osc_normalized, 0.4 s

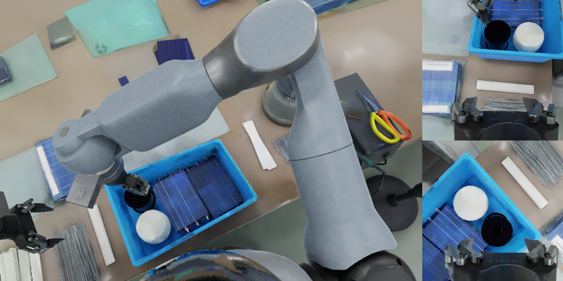R 354 97 171, 0 -1 -100, 63 77 0, 89. L 334 281 187, 4 -31 -95, -99 -12 -1, 80. Camera 91 -20 944, 36 -16 -92, -39 -92 0

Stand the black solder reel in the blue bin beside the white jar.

[-0.004, -0.002, 0.032, -0.005, 0.000, 0.001, -0.73, 0.000, 0.000, 0.000, 0.000, 0.000, 0.000, -0.55]
